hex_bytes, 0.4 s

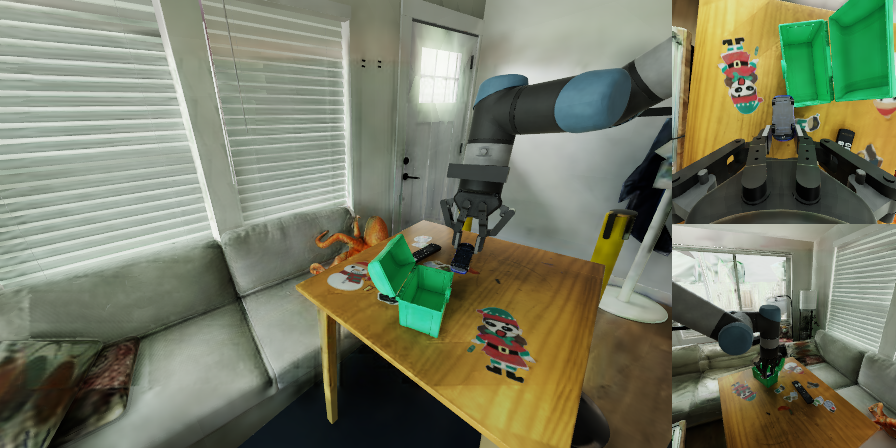R 263 235 459, -12 99 -11, -78 -2 63, 28. Camera 356, -2 36 93, 100 5 0

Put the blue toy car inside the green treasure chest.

A2791A84C83175C774FEF
